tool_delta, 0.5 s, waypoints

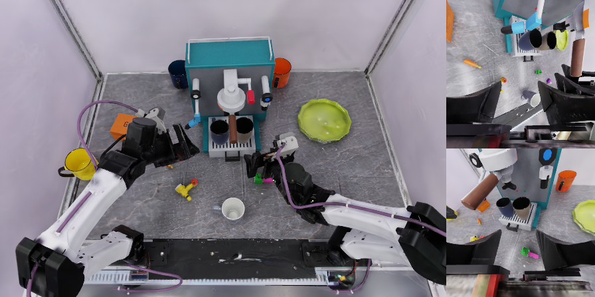R 92 791 427, -38 17 91, 92 18 35, 84. L -137 772 422, 43 65 63, 85 -53 -4, 84. Camera 952, -2 87 49, 100 2 0

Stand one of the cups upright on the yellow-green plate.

R474506557496520489500
